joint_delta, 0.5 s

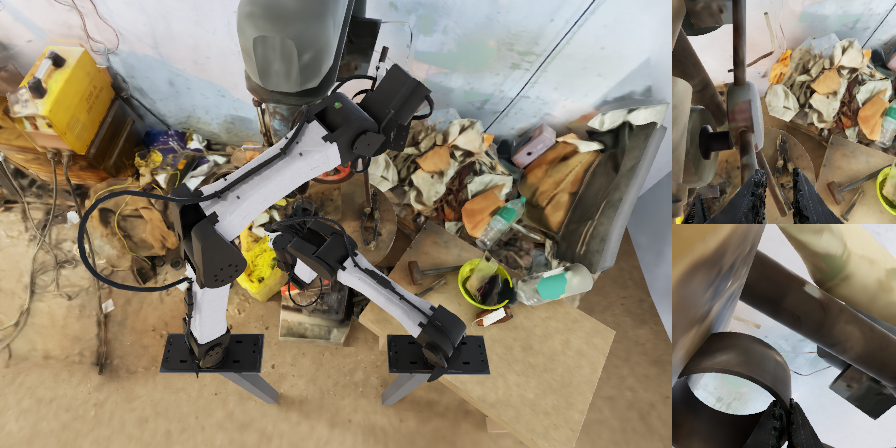R joints 52 180 97 80 58 -118, 446 93 378, 99 -11 -2, 7 50 86, 6. L joints -54 110 120 -54 -31 -25, 366 -111 814, 78 -19 -60, -26 -96 -3, 16. Camera -169 -23 1338, 51 0 -86, 1 -100 0

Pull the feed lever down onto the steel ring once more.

R501488496488511500494 L504505525507500509499
